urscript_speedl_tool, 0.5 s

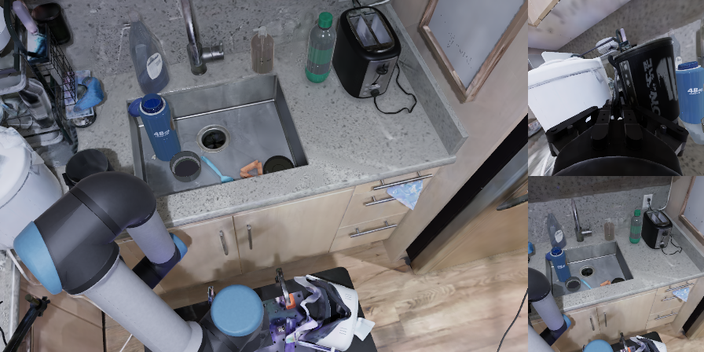R -484 971 459, -56 0 83, 79 29 54, 13. Camera 1251, 0 87 49, 100 0 0

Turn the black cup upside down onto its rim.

speedl(in_tool([0.009, 0.048, 0.000, -0.13, -0.04, -0.58]), a=5)
rq_move(254)
